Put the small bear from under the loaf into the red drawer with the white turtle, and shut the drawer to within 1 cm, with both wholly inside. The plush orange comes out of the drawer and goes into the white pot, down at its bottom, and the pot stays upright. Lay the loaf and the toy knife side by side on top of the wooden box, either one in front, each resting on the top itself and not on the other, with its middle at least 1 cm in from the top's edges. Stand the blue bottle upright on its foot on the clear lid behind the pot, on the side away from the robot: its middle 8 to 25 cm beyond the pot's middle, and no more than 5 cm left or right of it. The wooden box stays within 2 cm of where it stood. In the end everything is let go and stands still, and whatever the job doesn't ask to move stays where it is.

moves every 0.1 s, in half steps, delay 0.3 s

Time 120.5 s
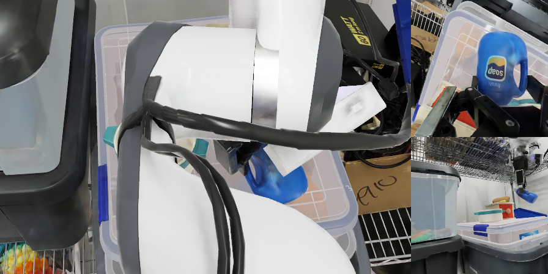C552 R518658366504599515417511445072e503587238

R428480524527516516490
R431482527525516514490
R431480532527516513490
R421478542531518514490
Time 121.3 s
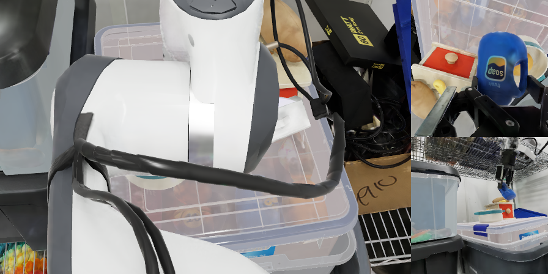C552 R497650378497591542408513464072e500586232

R441482542524514507490
R446484551524514507490
R453484564525516509490
R453482578528516509490
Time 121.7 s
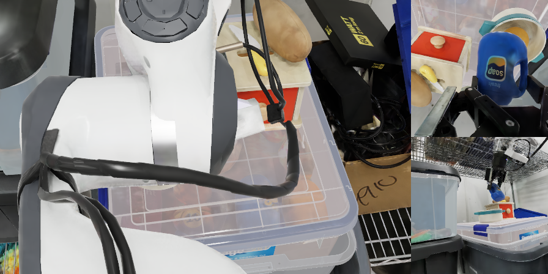C552 R487650385497586551405513472072e499586234

R462480566524512507490
R469482576523510506490
R476482586523510506490
R477480599524512507490
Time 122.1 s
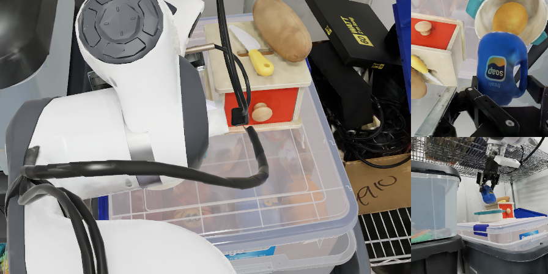C552 R481651394499580559403513480072e498588240

R482480583521510507490
R482486586521508507490
R483490590523508506490
R482492598524510504490
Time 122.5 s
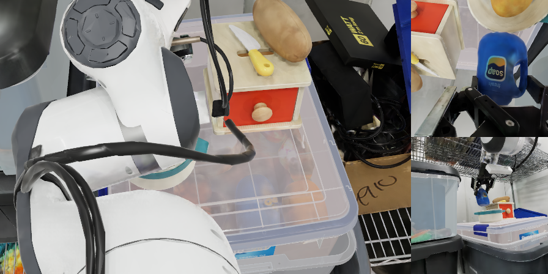C552 R478652405501576566402513486072e497591248

R482490581521508504490
R480506574518506504490
R482520569516504504490
R484524561514504503490
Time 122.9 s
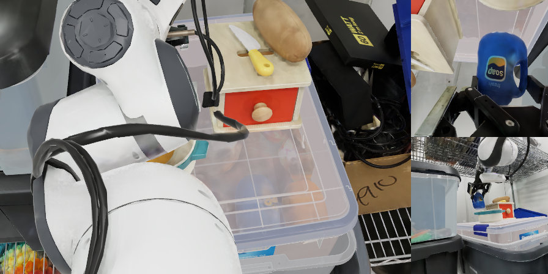C552 R477656416503571571401513492072e496597258

R486530554513502501490
R487528544511500503490
R487520535511500503490
R489510528510500501490
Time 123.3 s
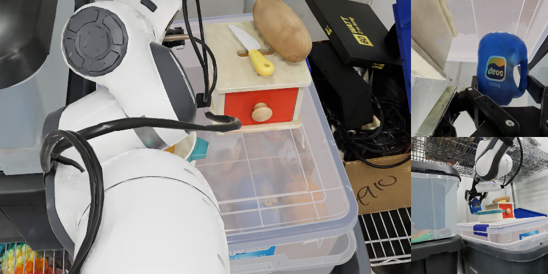C552 R476663425505568573401513495072e494603266

R489500523510500501490
R487486516508500503490
R489480511508500503490
R490480507508500503490
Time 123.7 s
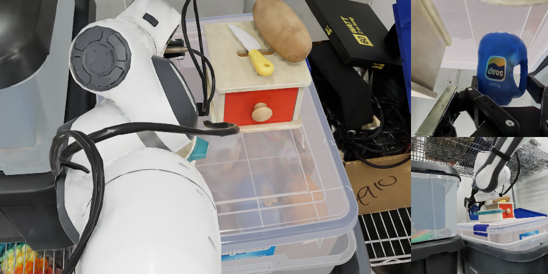C552 R476673429505568573401513495072e493608272

R490486504508500503490
R490492501508500503490
R490496501507500501490
R492502500507500501490
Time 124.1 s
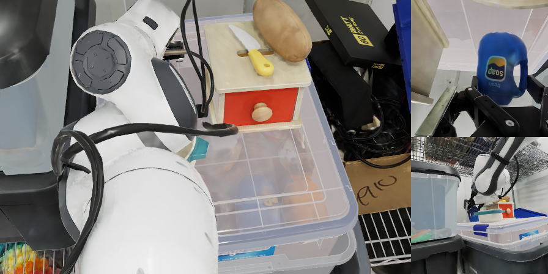C552 R475674431505567574401512495072e492609273

R490502499
R492502497
R492502497
R492502494
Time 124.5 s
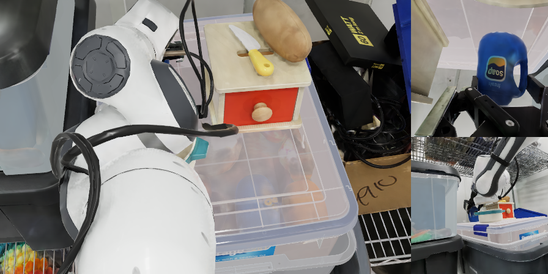C552 R475674431505566575401513496072e492610274

R492502494
R492502494
R492502494
R493502493
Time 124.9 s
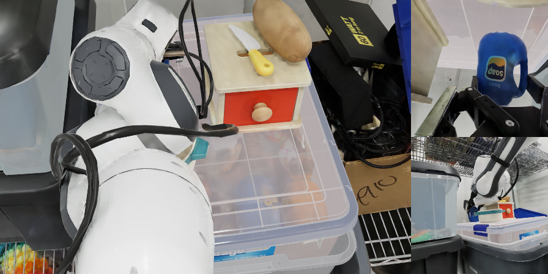C552 R475674432505565576401513496072e492610274

R493502493
R494502492
R496502493
R496502493
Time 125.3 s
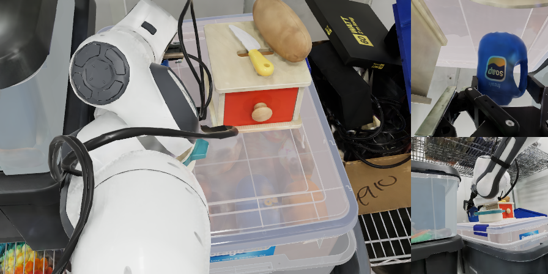C552 R475674432505564577401512496072e491610274

R499502493
R499502493
R499502493
R499502493
R499502493
R499502493
R499502493
R499502493
R500502494
R500502494497500500517
R500502494497500500517
R500502494497500500517
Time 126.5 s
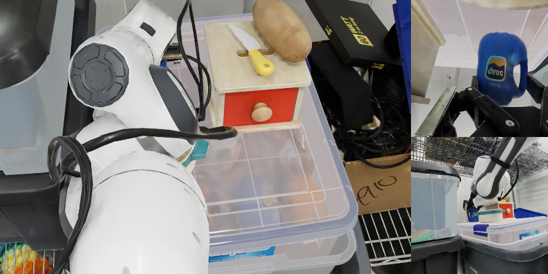C552 R474674432504564577401512496072e491610274

R501496496499500501511
R506480503
R510472507
R510474507
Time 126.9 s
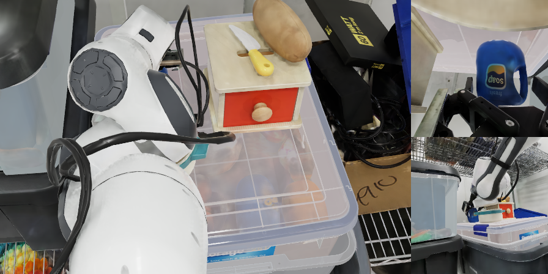C552 R473678430504565576401512495087e491610274

R507478507
R504488504
R501496504
hold
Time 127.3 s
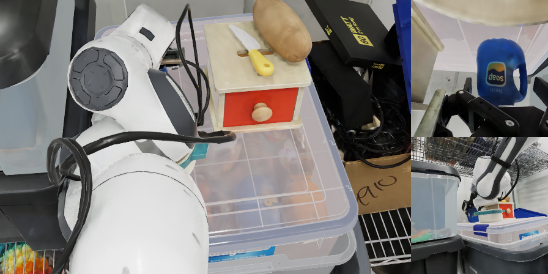C552 R474676431504565576401512496089e491610273

R499504501
R497476469
R497448438
R496424405
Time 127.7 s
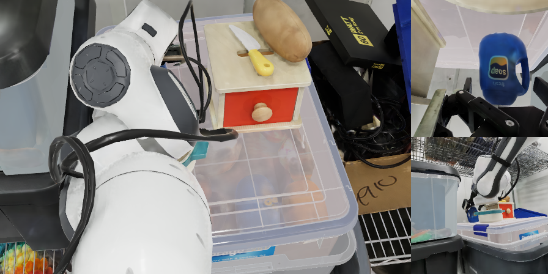C552 R474674431504564576401511496089e491609273

R496412377
R500436393
R507468417
R510496445
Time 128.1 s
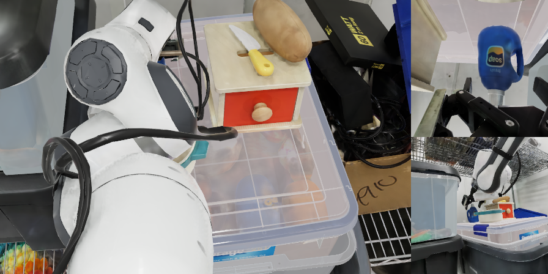C552 R473667427503563577401510496089e492605268

R510514467
R509518480
R507512487
R504504490
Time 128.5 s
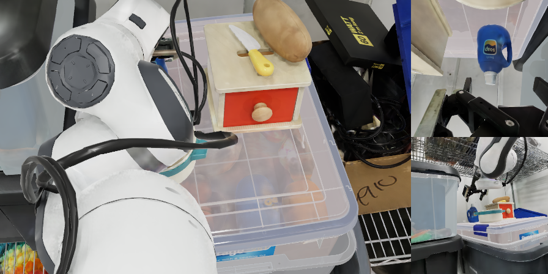C552 R472659417503564576401510495089e493597259

R501496493
R499492496
R497494497
R497496500
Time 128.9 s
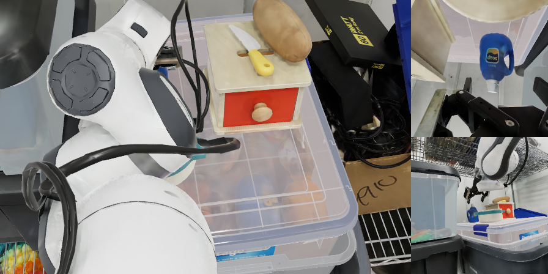C552 R473662415504565575401512495089e493597258

hold
hold
R500502503
R500502503
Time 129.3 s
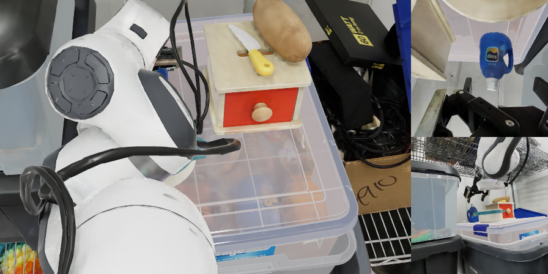C552 R473661414504565576401512496089e493596257

R500502503
R500502503
R500500503
R500500503
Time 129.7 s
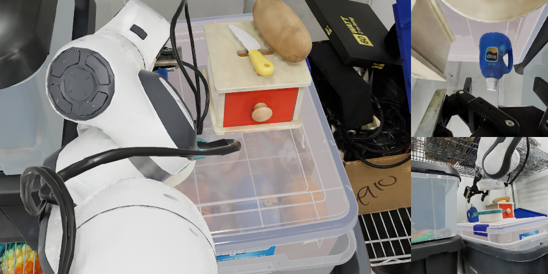C552 R473661414504565576401511496089e493596257

R500500503
R500500503
R500500503
R500500503
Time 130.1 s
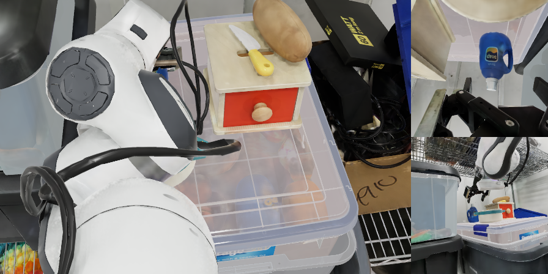C552 R473661414504565576401511496089e493596257

R500500503
R500500503
R500500503
R500500503
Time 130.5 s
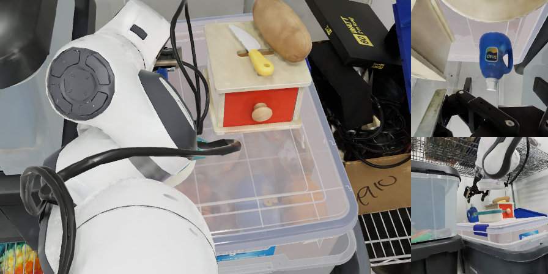C552 R473661414504565576401511496089e493596257

R500500503
R500500503
R500500503
done
